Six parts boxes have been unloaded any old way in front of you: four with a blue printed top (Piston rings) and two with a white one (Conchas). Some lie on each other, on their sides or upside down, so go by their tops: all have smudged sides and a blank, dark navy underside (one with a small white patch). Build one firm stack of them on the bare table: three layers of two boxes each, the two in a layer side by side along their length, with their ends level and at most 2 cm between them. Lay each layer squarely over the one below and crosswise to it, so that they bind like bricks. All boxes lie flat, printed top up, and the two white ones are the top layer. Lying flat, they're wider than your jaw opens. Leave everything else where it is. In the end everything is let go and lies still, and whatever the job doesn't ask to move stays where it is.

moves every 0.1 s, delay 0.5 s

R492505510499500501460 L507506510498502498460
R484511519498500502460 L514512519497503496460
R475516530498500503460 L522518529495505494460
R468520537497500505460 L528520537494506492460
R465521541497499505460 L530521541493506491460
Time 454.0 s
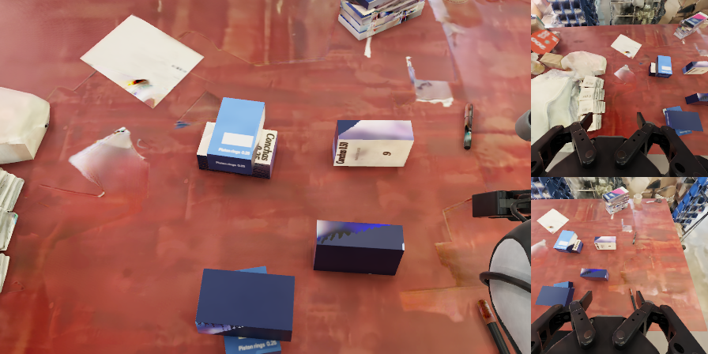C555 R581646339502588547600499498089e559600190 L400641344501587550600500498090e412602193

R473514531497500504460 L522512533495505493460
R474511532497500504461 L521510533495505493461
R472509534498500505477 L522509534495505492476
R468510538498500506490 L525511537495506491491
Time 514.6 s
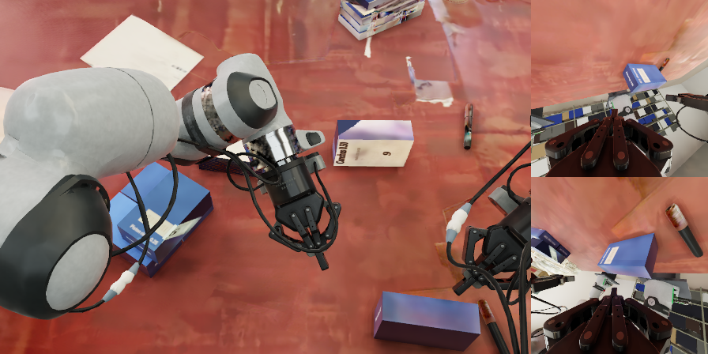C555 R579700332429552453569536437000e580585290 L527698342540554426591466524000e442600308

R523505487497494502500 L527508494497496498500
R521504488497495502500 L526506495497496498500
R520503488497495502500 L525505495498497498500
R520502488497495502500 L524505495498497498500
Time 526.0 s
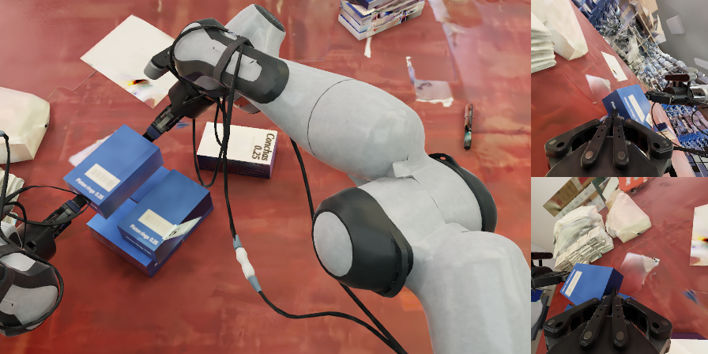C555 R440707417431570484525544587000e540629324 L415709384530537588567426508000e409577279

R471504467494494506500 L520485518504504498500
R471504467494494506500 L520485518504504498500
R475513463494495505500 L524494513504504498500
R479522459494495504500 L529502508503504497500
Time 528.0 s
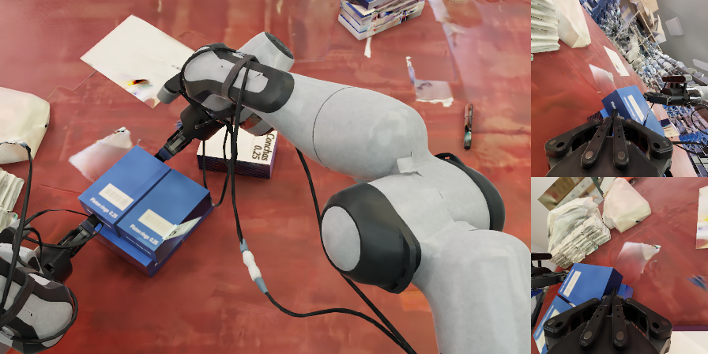C555 R445719414431570483524545586000e542629325 L420719380531535589566425507000e409581289

R521448499497510495500 L514423501495509498500
R535461497496515493500 L520437510492513499500
R546478494495519492500 L523455519490515500500
R540495490495516493500 L519476518491512501500
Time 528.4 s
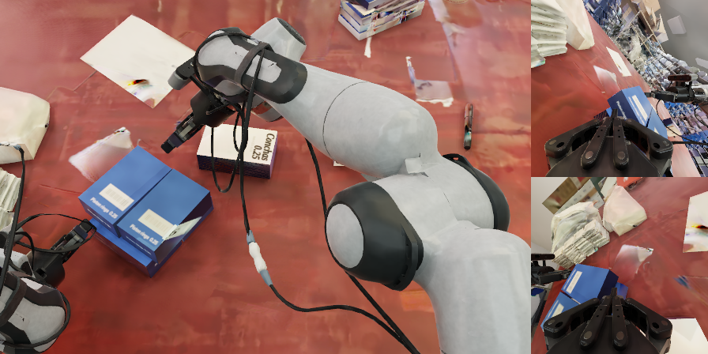C555 R449712420429569484524544586000e544628325 L416717377529538588568427509000e409579283

R541507488494518494500 L520493525489513502500
R541511489494521494500 L522503529487515503500
R531511490495517496500 L517507525488512503500
R534511490494518496500 L518511531488513504500
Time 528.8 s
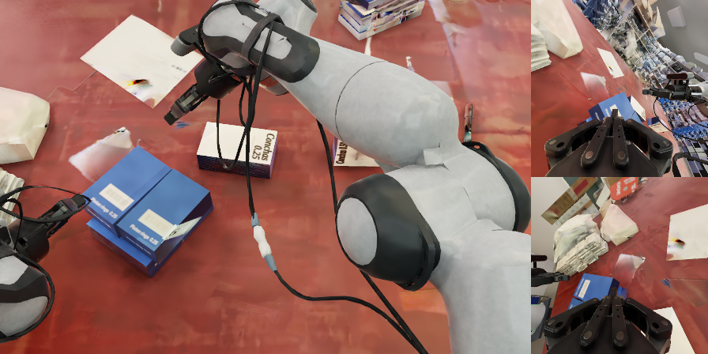C555 R456696425431572492536543583000e547619322 L420697381539541583567426505000e410574265

R537510491494520496500 L520513535487514505500
R530508491495517497500 L517513529489512505500
R532509491495519496500 L518512534489512506500
R534510491494520496500 L521514536488514507500
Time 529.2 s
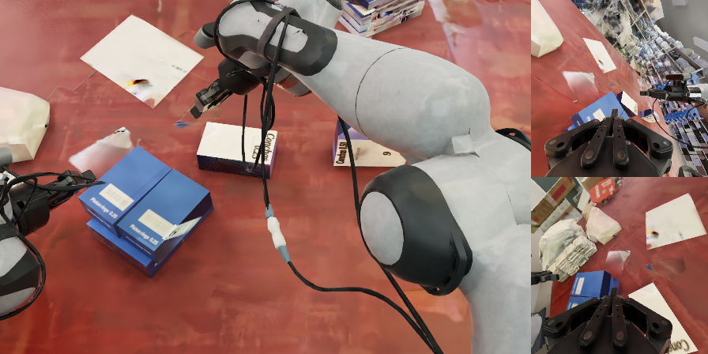C555 R469697426436577502553542574000e550609317 L425692388549547574568426502000e410574265

R528509491494518497500 L518512531489511506500
R530511491494518497500 L520512536490512506500
R530512492494520497500 L523514537490513506500
R526511492495518497500 L521513533491512506500
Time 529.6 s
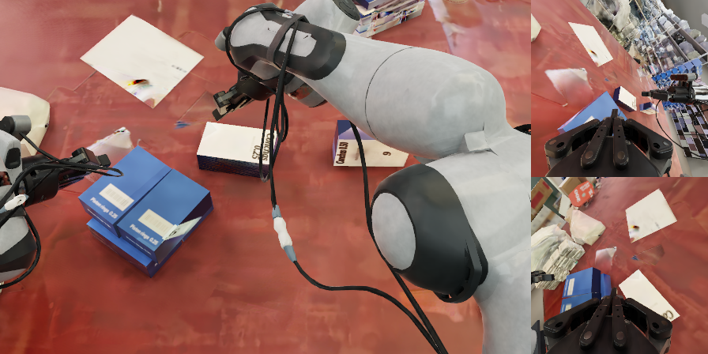C555 R477698426440579509565542564000e552604313 L430692395556553564569428499000e411575273

R526512492494518497500 L523513537491513506500
R527512492494519497500 L525514538491514507500
R524511492494518497500 L523513535491512507500
R525513492494518496500 L524514539492513508500
